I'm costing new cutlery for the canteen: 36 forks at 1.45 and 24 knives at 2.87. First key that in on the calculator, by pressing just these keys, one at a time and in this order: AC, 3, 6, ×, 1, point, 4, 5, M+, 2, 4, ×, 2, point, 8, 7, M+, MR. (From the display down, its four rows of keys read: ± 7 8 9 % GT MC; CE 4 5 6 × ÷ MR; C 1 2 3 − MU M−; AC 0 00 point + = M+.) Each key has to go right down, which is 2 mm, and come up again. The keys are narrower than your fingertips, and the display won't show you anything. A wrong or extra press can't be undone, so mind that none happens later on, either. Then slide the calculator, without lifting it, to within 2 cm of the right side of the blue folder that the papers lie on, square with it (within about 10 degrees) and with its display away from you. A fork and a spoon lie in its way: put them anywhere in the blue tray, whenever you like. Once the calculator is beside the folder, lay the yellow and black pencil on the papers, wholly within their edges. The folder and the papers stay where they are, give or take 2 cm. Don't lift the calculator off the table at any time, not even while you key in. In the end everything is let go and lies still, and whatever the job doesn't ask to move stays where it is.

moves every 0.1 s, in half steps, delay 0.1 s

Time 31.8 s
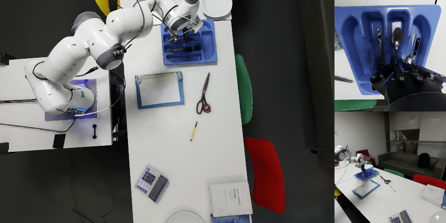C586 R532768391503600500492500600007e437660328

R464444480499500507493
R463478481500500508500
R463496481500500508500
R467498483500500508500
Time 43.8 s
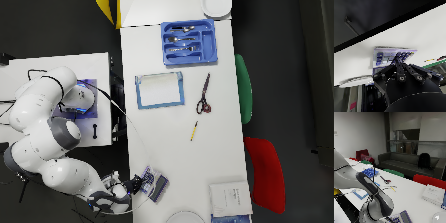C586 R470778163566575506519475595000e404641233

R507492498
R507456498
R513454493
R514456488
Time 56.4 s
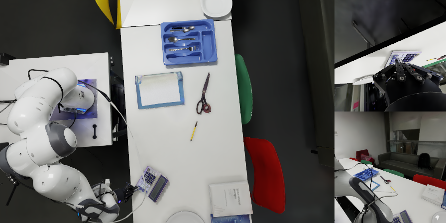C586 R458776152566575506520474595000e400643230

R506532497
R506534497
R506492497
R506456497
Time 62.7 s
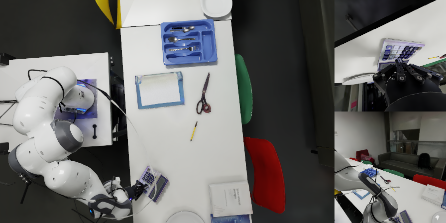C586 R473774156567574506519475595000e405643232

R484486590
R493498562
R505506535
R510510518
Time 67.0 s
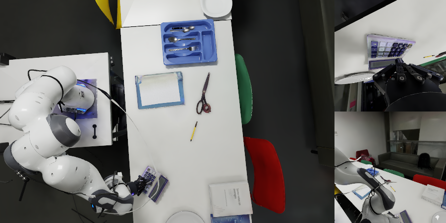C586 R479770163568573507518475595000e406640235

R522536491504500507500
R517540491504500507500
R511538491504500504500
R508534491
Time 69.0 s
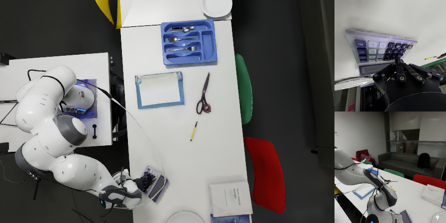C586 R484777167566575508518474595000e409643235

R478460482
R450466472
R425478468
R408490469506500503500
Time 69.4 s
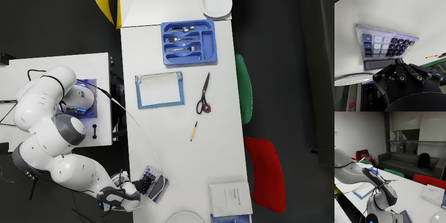C586 R481773162566575505519477595000e408642235

R403494472507498501500
R407494476506496500500
R409494477506494500500
R413494479504494501500
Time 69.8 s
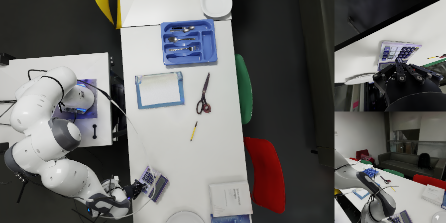C586 R467774155566575505521475595000e403642232

R420496483504492501500
R440496491504492501500
R474504498504492501500
R500514503504494501500
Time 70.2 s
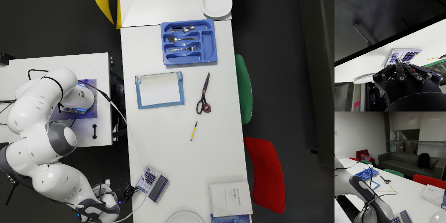C586 R457774151566575505521475595000e400642230

R511514505503492500500
R514522505503492500500
R514524502503494500500
R510526501503494500500
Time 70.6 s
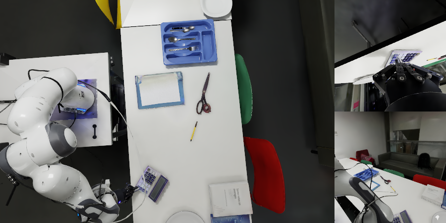C586 R458776152566575506520475595000e400643230

R508526500
R507520498
R506520497
R506520497
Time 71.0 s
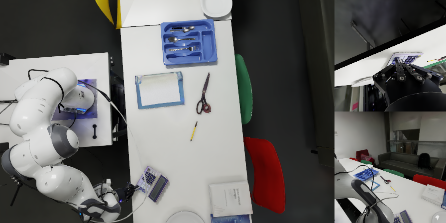C586 R459778152566575507519474595000e400645229

R506522497
R506524497
R506524497
R506524497
R506524497
R506524497
R506524497
R506524497
R506524497
R506524497
R506490497
R506456497
R525452482
R539452473
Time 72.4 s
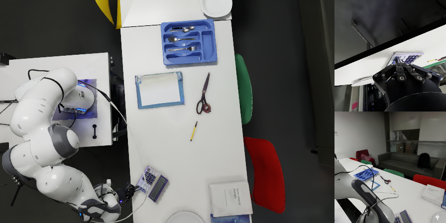C586 R460776150566575506519476595000e401645229

R540462478
R536488488507498504500
R531512496507498504500
R520520502507498504500
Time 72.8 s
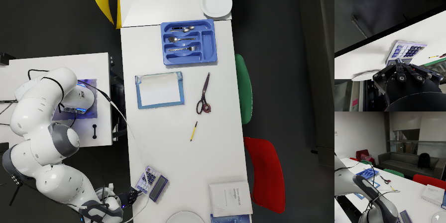C586 R466771147567574505519476595000e401645229

R513528501506498505500
R510530498506498505500
R508530497504498504500
R507528496504500504500
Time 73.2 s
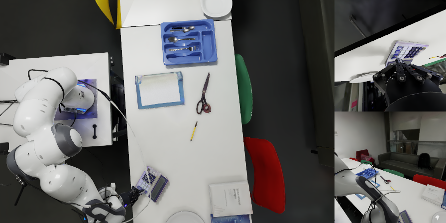C586 R467775147567574506518475595000e403647228

R506524497504500504500
R506522497
R507522496
R506524497
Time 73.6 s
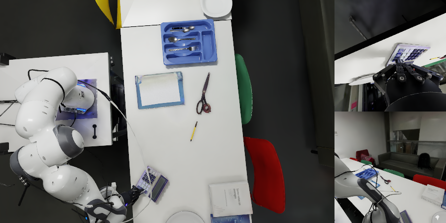C586 R467777147567574507518475595000e403649227

R506526497
R504526498
R504526498
R504526498
R504526498
R504526498
R504526498
R504526498
R504526498
R504490498
R504458498
R504446496506510505500
R501438496507520510500
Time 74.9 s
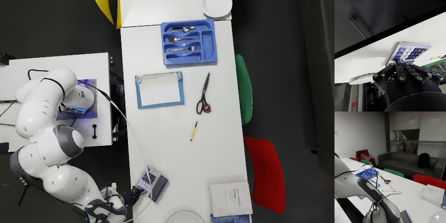C586 R468775146567574506519475595000e403648228

R496450496512532514500
R490464502513542518500
R487478505515548519500
R487484505515550519500
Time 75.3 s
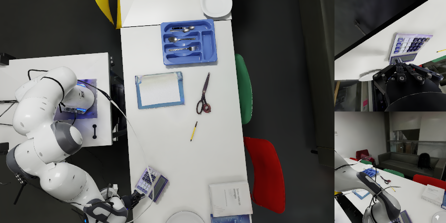C586 R468769143563577497537473589000e405644231

R487486505515552517514
R487486502515554517512
R486486500515554517521
R487486499513554515512
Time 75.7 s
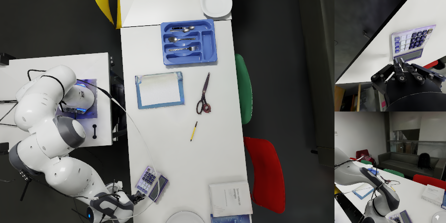C586 R468769141555582486561472574013e409642235

R487486499513554515521
R487488499513554515512
R486488498515552517522
R487490496515552517513
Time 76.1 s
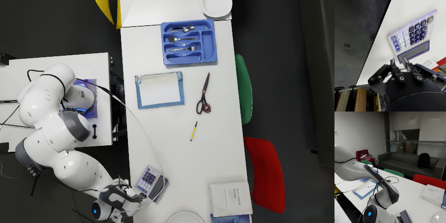C586 R467768139545586478580472554035e414642240

R487492493513552518522
R487496493512554517514
R487502491510554518522
R488506489512554519515
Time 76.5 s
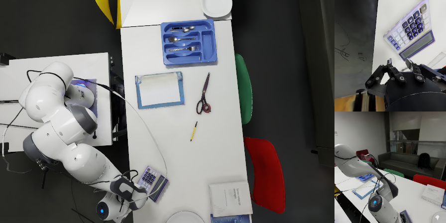C586 R466766138533591473592475530057e420643245

R488508486512554519523
R492506485510554518517
R495506482510552518518
R495506479512552519508
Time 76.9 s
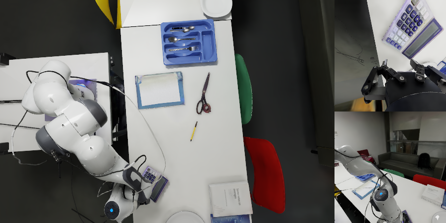C586 R465767137519594471598481503080e427646250

R496508477512552519507
R496508475512554519500
R496510475511554521500
R495512476511554521500
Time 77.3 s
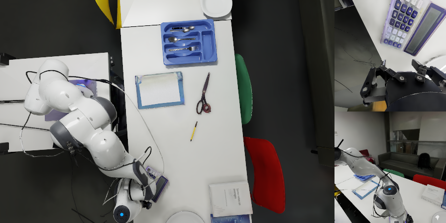C586 R464768136506597475596488476087e433653252

R495516476509554522500
R495518476509552522500
R495520479506538520500
R497520483502522516500
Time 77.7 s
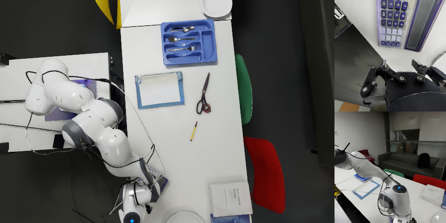C586 R464771133495598480588495453087e437661252

R495520487502512513500
R495516490502508510500
R494512492503506508500
R494508492502504507500
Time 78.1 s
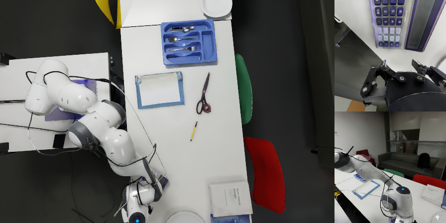C586 R464775132491598480587497451087e438665250

R496502493503504506500
R498500496503504506500
R500496497502504504500
R501496499502504504500
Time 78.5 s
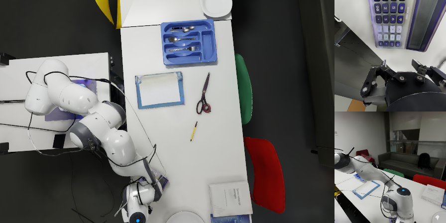C586 R463776132491597480587498451087e438667250

R501494499502504504500
R501494499502504504500
R499496499503504506500
R497496497
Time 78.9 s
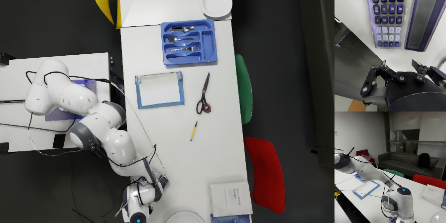C586 R464775132490598481586499449087e438667250

R496498496
R496500496
hold
hold
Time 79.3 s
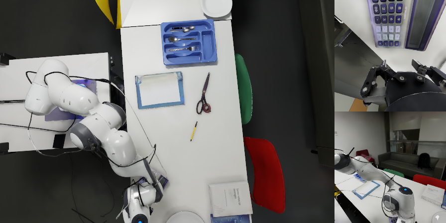C586 R463775131488597481586501449087e438668249

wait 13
R500522503
R500546503
R502562504
R506574505
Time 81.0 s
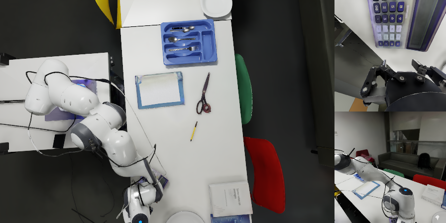C586 R462778132487597482586502449087e438669249

R514560505
R520544505496500493500
R527524509496500493500
R529512513496500493500
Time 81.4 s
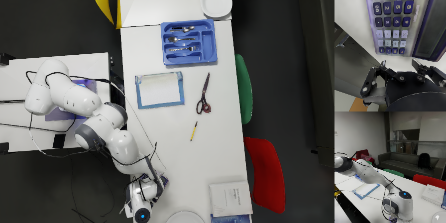C586 R463785135486597483586504449087e440672249

R530504523496500493500
R532504530496498493500
R532502541497496494500
R530502553497494494500
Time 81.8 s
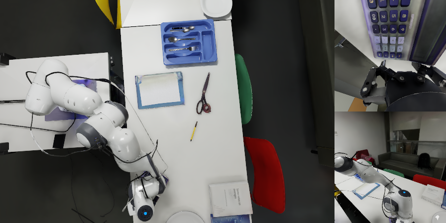C586 R467785137486597481587503451087e441672252

R536498572498490493500
R542496589498486493500
R532494580501488493500
R532494588501486493500
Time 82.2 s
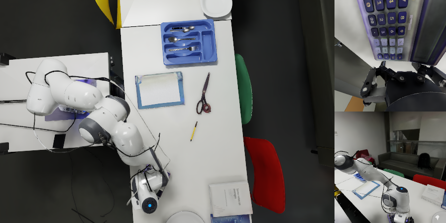C586 R473786145487597480589503455087e443670257

R530496591501484493500
R522496576501486493500
R524496586503484491500
R527496594503484491500
